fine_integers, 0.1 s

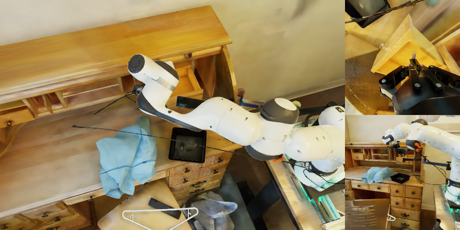R 533 -492 430, -40 -31 -86, 65 -76 -3, 9. Camera 722 260 1411, -14 -51 -85, -96 27 0
53288,-49151,43020,27118,10135,-7466,862

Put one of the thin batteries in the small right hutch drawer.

51736,-49122,41383,27667,10004,-6813,0
